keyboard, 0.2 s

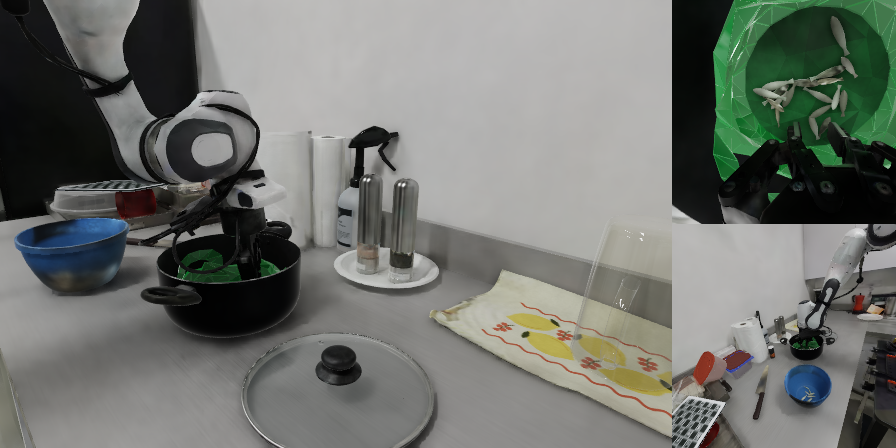R -138 334 684, 11 99 0, -9 1 100, 37. Camera 368, 1 29 96, 100 -2 0

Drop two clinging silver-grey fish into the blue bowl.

> x1
